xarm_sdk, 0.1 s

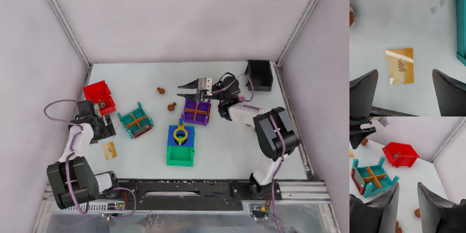R 355 13 261, 4 99 11, 88 -9 46, 26. L 228 365 80, 38 11 -92, 36 -93 4, 75. Camera -174 13 968, 50 3 -87, 1 -100 -3
right.set_servo_cartesian([354.5, 12.6, 261.2, 76.5, -61.9, -170.4])
right.set_gripper_position(265)
left.set_servo_cartesian([228.1, 365.2, 80.5, 177.5, -23.0, 22.4])
left.set_gripper_position(769)

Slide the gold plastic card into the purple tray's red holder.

right.set_servo_cartesian([354.5, 12.6, 261.4, 76.5, -61.8, -170.4])
right.set_gripper_position(266)
left.set_servo_cartesian([223.5, 372.7, 70.8, 179.9, -22.4, 23.2])
left.set_gripper_position(775)
